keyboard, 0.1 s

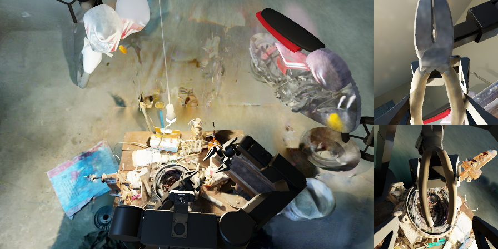R 128 1022 417, -77 46 -44, -64 -51 57, 82. L 75 1035 371, 74 -55 38, 67 56 -49, 54. Camera 1446, 1 84 54, 100 -1 0

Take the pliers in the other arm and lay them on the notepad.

R> a1 f1 s1 L> a12 f2 w7 k1 q3 j1 x10
